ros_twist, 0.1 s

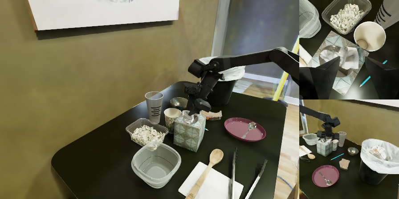R 528 30 153, 32 33 -89, 69 -72 -2, 51. Camera 216 605 545, 62 -63 -46, -72 -69 -3

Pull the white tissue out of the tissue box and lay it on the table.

twist: {linear: {x: 0.005, y: 0.005, z: -0.018}, angular: {x: 0.06, y: 0.02, z: -0.04}}
gripper: {position: 0.051}
